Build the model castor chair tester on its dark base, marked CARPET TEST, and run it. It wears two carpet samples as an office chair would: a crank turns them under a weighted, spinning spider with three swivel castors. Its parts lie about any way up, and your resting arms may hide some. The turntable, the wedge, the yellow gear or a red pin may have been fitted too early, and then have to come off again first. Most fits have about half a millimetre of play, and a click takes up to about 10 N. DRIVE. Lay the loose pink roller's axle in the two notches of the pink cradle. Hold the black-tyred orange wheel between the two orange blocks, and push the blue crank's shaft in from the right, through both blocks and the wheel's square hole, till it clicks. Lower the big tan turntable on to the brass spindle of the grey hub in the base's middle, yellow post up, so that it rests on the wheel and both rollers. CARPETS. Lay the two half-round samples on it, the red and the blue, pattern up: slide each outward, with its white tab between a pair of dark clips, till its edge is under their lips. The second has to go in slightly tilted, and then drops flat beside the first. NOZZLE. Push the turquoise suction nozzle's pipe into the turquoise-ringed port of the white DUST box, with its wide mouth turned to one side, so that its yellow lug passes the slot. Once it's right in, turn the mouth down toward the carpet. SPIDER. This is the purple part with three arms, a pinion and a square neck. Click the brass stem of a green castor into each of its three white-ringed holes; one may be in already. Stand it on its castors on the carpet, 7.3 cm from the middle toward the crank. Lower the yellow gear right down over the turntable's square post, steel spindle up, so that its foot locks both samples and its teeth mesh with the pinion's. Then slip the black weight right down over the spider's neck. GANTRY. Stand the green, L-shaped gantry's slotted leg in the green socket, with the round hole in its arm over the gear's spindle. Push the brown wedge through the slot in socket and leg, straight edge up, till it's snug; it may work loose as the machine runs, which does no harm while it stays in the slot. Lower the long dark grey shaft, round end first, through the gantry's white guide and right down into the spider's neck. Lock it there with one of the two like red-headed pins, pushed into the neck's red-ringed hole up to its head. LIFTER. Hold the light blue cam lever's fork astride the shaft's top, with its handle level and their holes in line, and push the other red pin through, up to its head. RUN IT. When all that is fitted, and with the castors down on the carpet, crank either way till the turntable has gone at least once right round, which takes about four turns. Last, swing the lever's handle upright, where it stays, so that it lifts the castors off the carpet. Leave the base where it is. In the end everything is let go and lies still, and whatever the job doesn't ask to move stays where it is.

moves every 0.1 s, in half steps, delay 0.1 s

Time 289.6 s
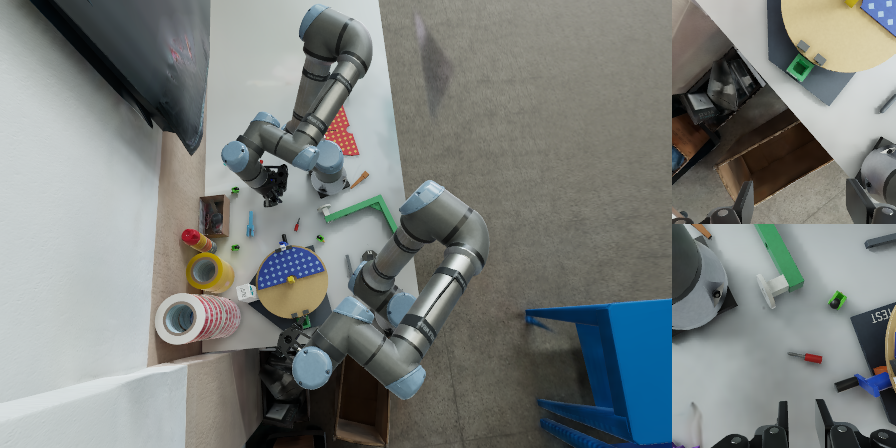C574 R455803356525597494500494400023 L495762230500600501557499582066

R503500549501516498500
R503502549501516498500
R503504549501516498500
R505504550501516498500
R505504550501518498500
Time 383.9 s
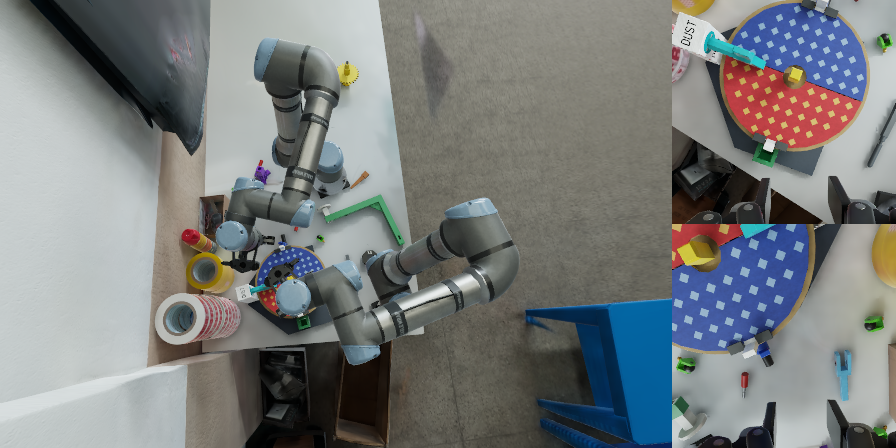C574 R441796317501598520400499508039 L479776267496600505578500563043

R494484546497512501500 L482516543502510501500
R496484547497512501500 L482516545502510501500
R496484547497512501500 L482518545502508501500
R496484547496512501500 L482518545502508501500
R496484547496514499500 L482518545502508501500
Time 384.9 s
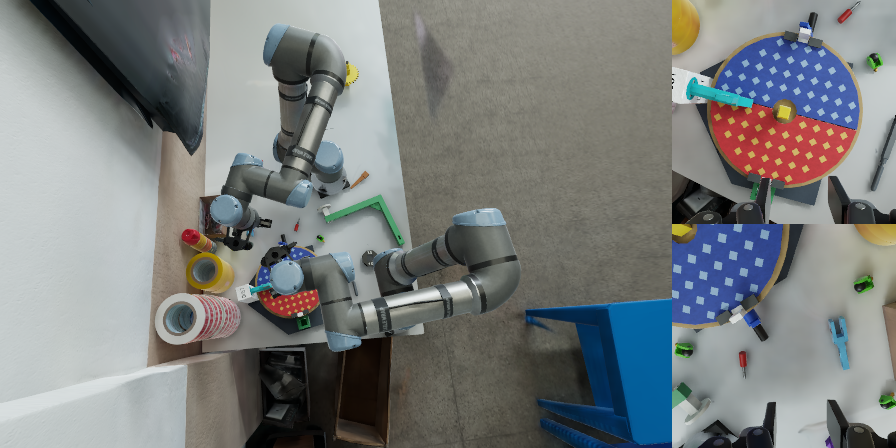C574 R439792331503598517402499521039 L473781280495600507584501555043

R496484547497512501500 L482518545502510501500
R496484547497512501500 L482518545502510501500
R496486547498512499500 L482518545502508501500
R496486547498514499500 L482518545502508501500
R496486547498512499500 L482516543502508501500
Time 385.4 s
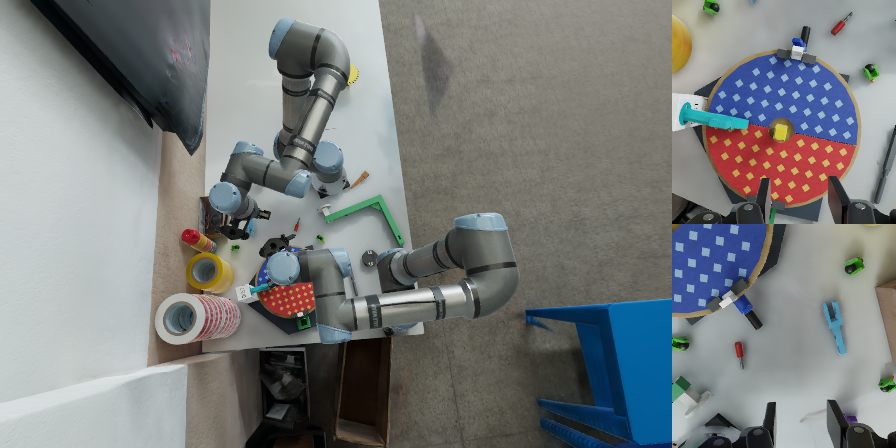C574 R438790338503599516404499527039 L471784287495600508586501550043

R496484547497512501500 L482516543502510501500
R496484547496512501500 L482516545502510501500
R494484546496512501500 L482516545501510503500
R494484546496514501500 L480516544501510503500
R494484546497514501500 L480516544501510503500
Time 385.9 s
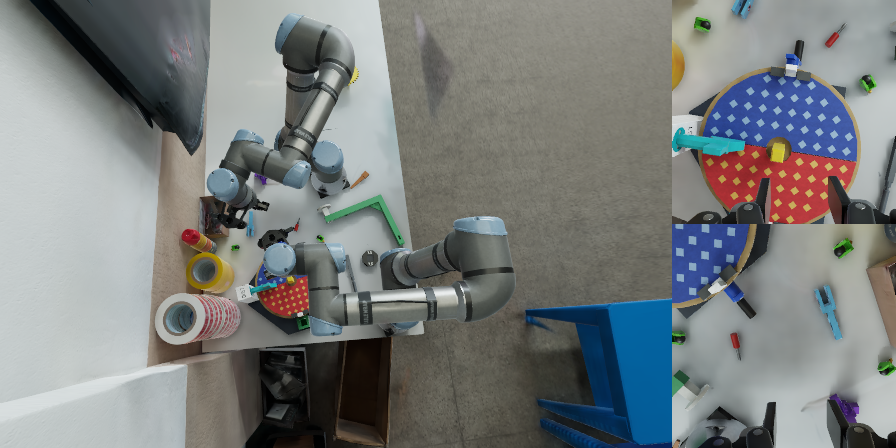C574 R438788345504599515406499533039 L468786293495599509589501546043

R496484547497514501500 L480516544502510501500
R496484547497512501500 L482516545502510501500
R496486545497512501500 L482514545502508501500
R496486545497512501500 L482514545502508501500
R496486545497512501500 L482514545502508501500
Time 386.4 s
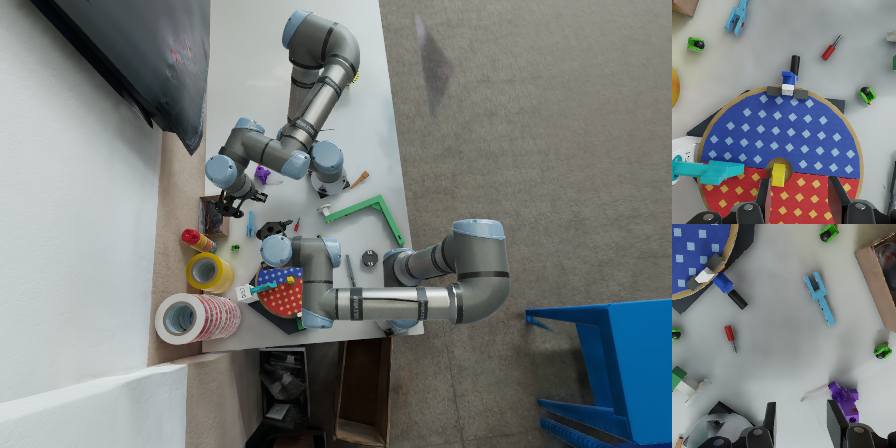C574 R437786351504599513408499539039 L465789300495599510591501542043

R496486547497512501500 L480516544502510501500
R496484547497512501500 L480516544501510503500
R496484547498512499500 L480516544501510503500
R496484547498512499500 L482516545501510503500
R494484546497512501500 L482516545502510501500
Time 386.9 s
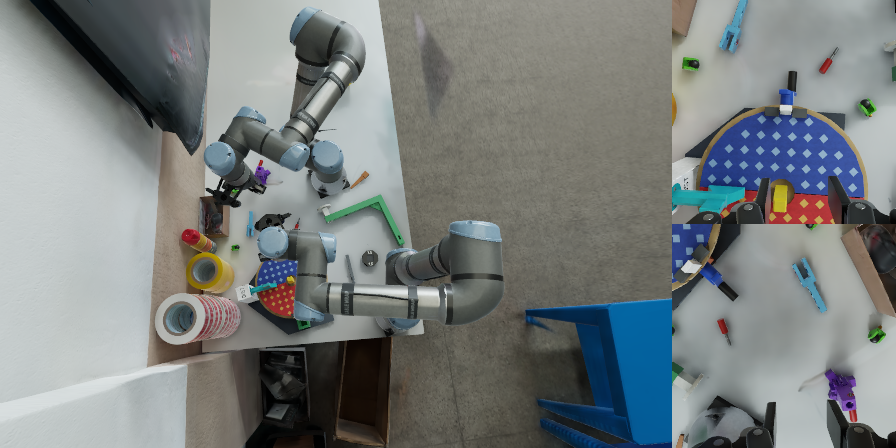C574 R436784358505599512411499545039 L463791306495599511593501537043

R494484544497512501500 L482514545502508501500
R494484544497512501500 L482514545502508501500
R494484544497512501500 L480514544502508501500
R494482546497512501500 L480514544502510501500
R494482546497512501500 L480516544502510501500
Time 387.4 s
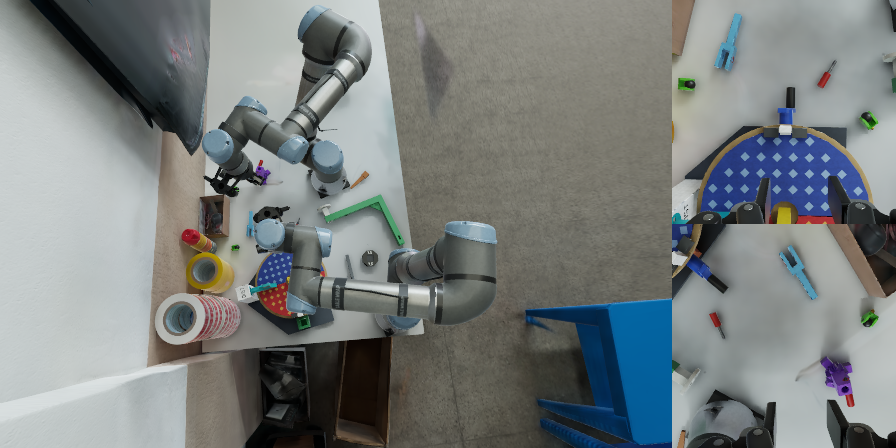C574 R435782365505599511414499550039 L460793313495599512594501533043

R494482546497512501500 L482516545502510501500
R494482546497512501500 L482516545502510501500
R494482546497512503500 L482516545502510501500
R494482544497512503500 L482514545502510501500
R494482544497512503500 L482514545502510501500
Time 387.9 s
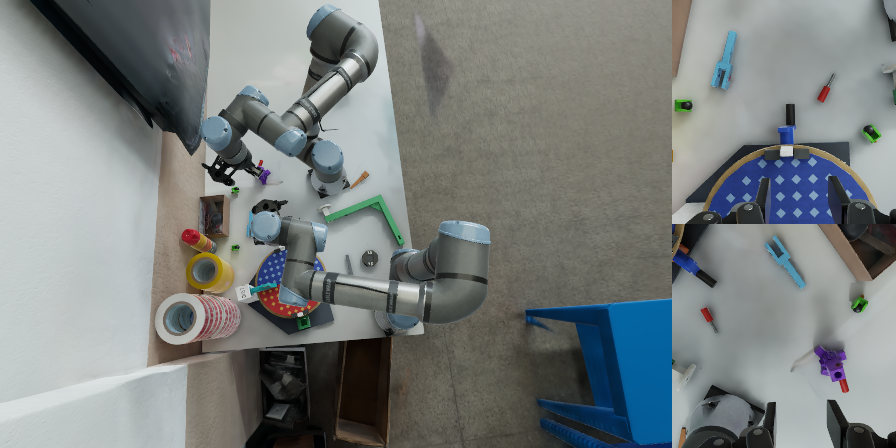C574 R434780372505599509417499556039 L457796319495599513596501528043

R494482544497512501500 L482514545502510501500
R496482547497512501500 L480516544502510501500
R496482547497512501500 L480516544502510501500
R496484547497512501500 L480516544502510501500
R496484547497512501500 L482516545504510501500
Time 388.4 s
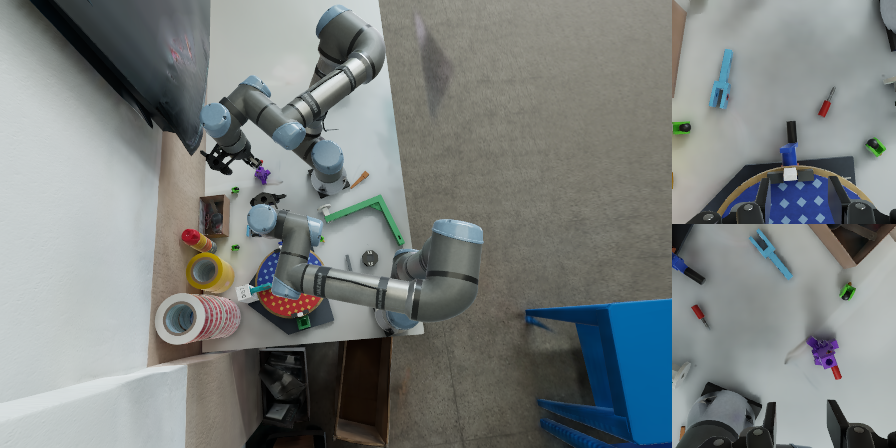C574 R433778379505600508421499561039 L455798325496599515597501523043

R494484546497512503500 L481516547504510501500
R494482544497512503500 L482514545504510501500
R494482544497512503500 L482514545502510501500
R494482544497512503500 L482514545502510501500
R494482546497512501500 L482516545502510501500
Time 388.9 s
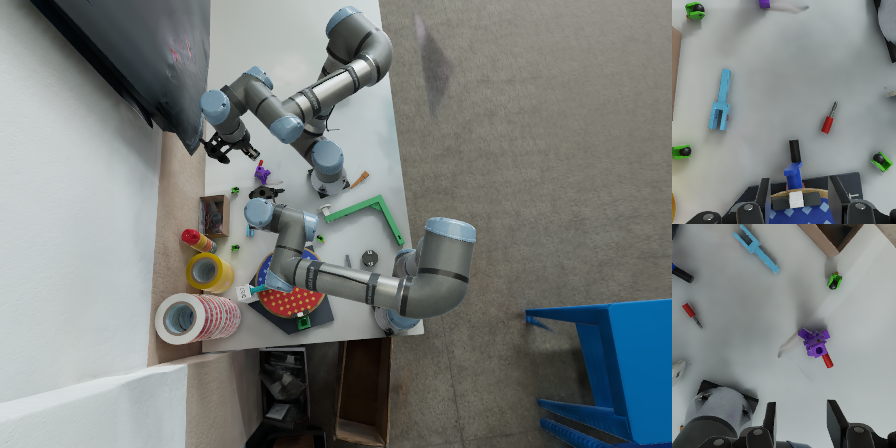C574 R433776386505600507425499566039 L452800332496599516598501518043

R494482546497512501500 L482516545502510501500
R494482546497512501500 L482516545502510501500
R496482547497512501500 L480516544502510501500
R496484547497512501500 L480516544502510501500
R496484545499512502500 L480514544502510501500
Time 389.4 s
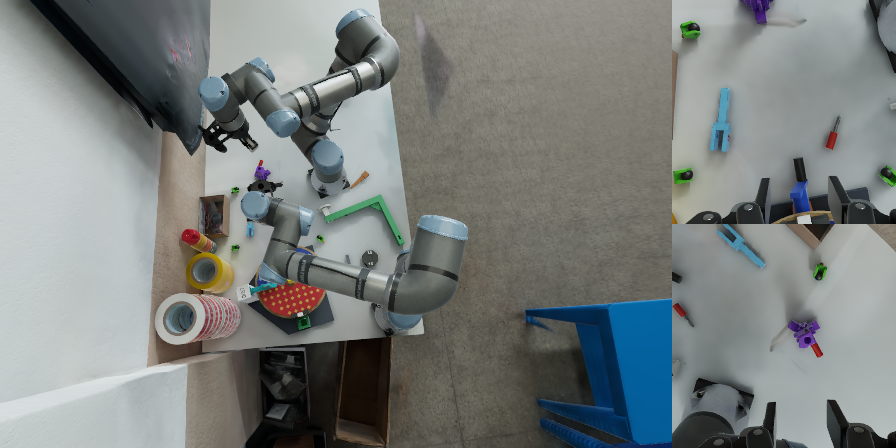C574 R432774392504600505428499570039 L449803338497598517599501514043

R494484544499512504500 L482514545502510501500
R494484544499512504500 L482516545502510501500
R494484546499512504500 L482516545502510501500
R494482546497512503500 L482516545502510501500
R494482546497512503500 L482516545502510501500
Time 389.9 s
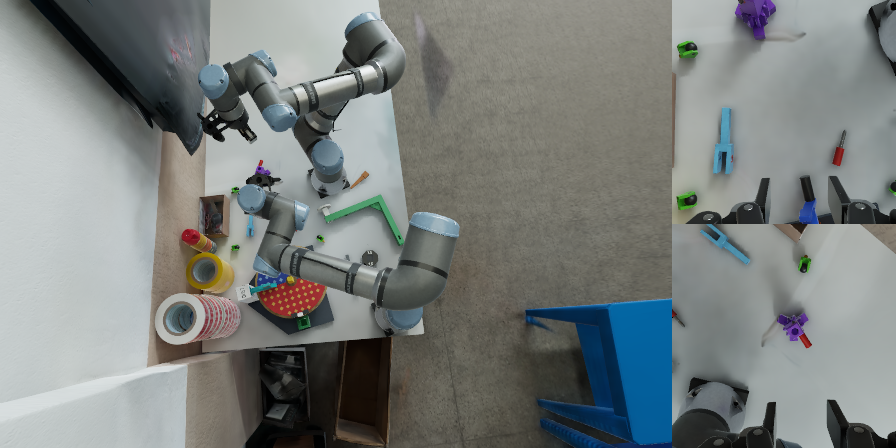C574 R431772399504600504433499575039 L446805345498598518600501508043

R494482546497512501500 L481516547502510501500
R494482546497512501500 L481516547502510501500
R494484544499512502500 L482516545502510501500
R494484544499512502500 L482516545502510501500
R494484544499512502500 L482516545502510501500
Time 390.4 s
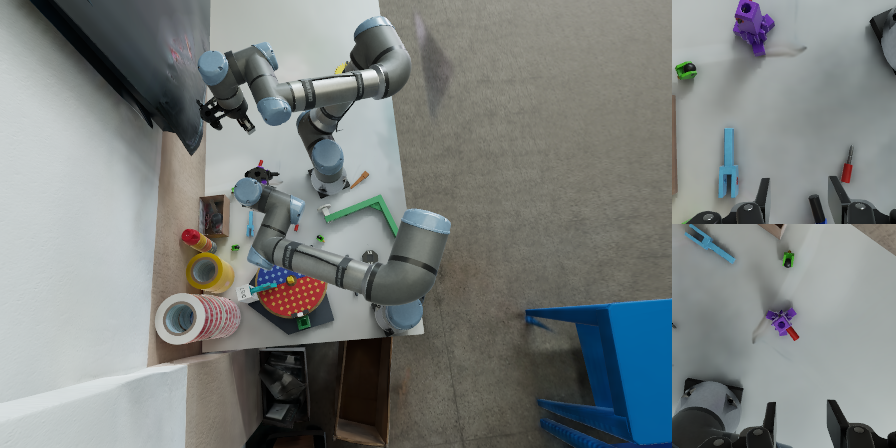C574 R430769406503600503438499579039 L444808351499598519600501503043

R494484544499512504500 L482516545502510501500
R494484546499512504500 L482516545502510501500
R494482546499512504500 L482516545504510501500
R494482546499512504500 L482516545504510501500
R494482546499512502500 L482516545504510501500
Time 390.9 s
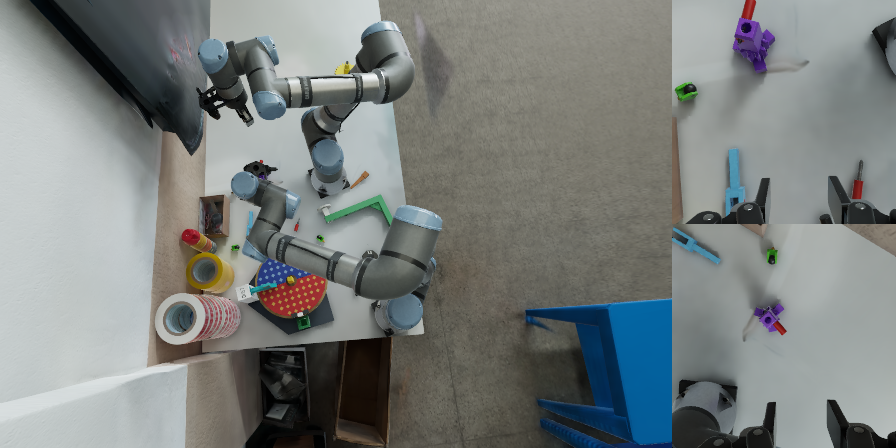C574 R429767413502600503443499582039 L441810358499598520600501498043

R494484546499512502500 L482514545503508499500
R494484546497512501500 L482516545503508499500
R494484546497512503500 L482516545503510499500
R492484546497512503500 L482516545503510499500
R493482544499512504500 L482516545502510501500
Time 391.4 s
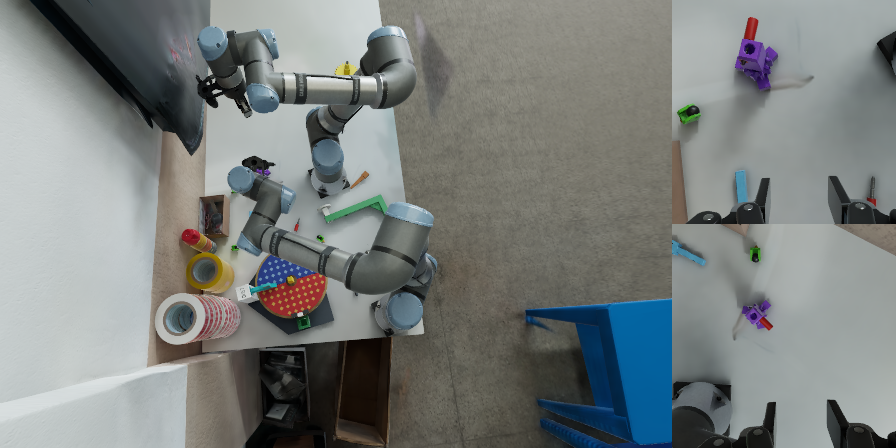C574 R428765420501600502449499586039 L438812364500598522600501494043

R493482544499512504500 L482516545502510501500
R494482546499512502500 L484516545502510501500
R494482546499512502500 L482516545502510501500
R494484544499512502500 L482516545502510501500
R496488534499508502500 L482516545503510499500
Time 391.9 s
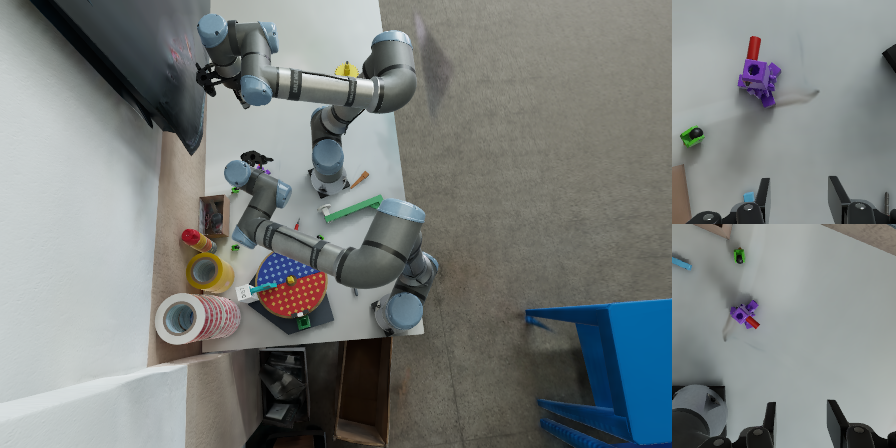C574 R428763427500600501454499589039 L435815371501597523599501489043

R497490522499506502500 L482516545503510499500
R498494512 L484516545503510499500
R498494506 L484518545503510499500
R499496502 L484518545502510501500
R499496502 L484518545502510501500
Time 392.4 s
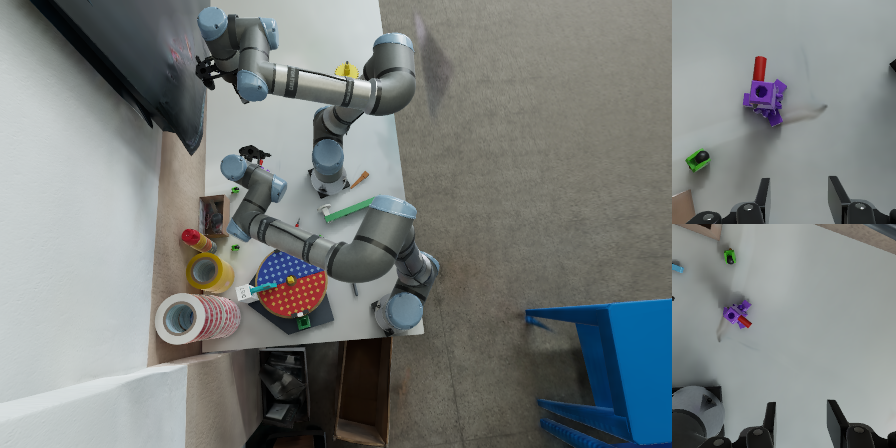C574 R427762430500600501457499590039 L433817377503597524599501484043

L484518545502510501500
L482516543501510498500
L487512534501508498500
L489512530501506498500
L489512528501506498500
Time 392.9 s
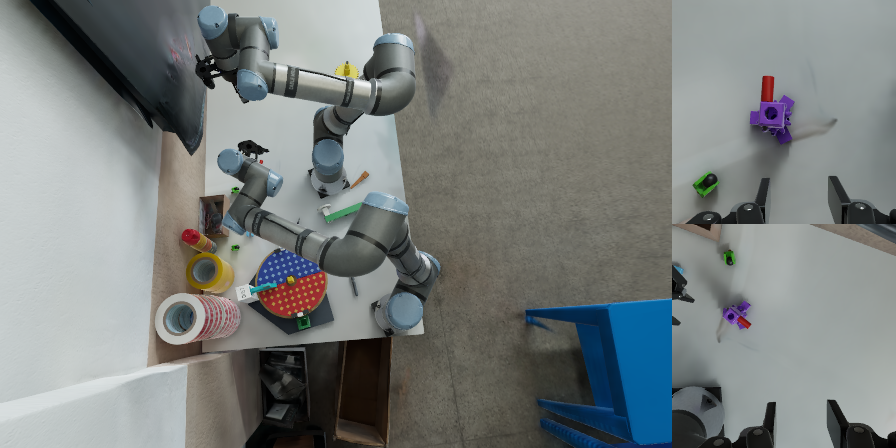C574 R427762431500600501457499590039 L430819383504597524598501479043

L489512528502506501500
L491512529502506501500
L491510529502506501500
L492510527502506501500
L490508524
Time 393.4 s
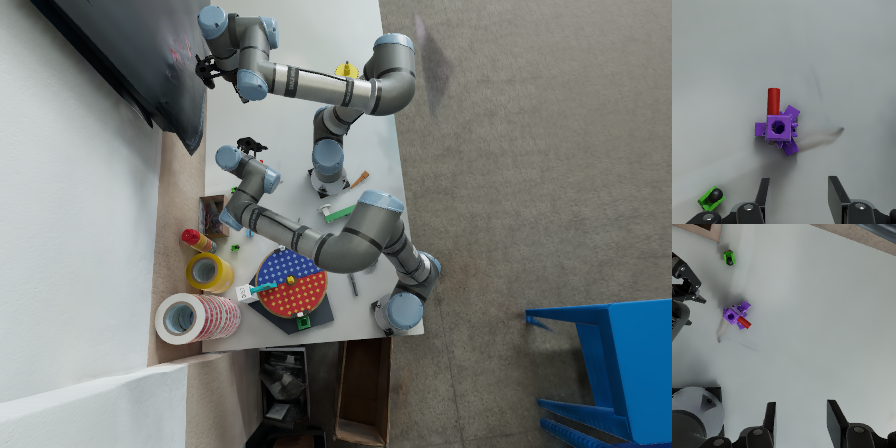C574 R427762430500600501457499590039 L429821387505597525597501476043

L491508522500506500500
L492508520
L495508517
L495506515501504498500
L496506513
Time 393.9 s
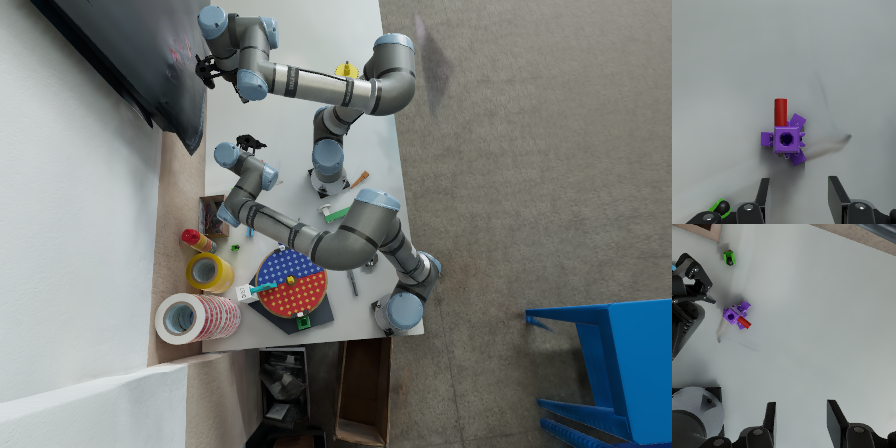C574 R427762430500600501457499590039 L427822390505597525597501474043

L496506513
L496504513
L496504511
L499504510500504500500
L499504510
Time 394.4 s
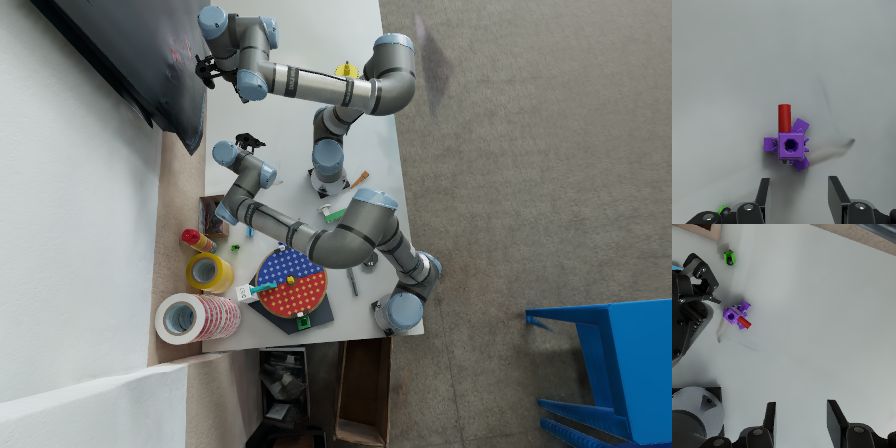C574 R427762430500600501457499590039 L426823392506597525596501473043

L499504510
L497504510
L497504510
L498504508
L498504508
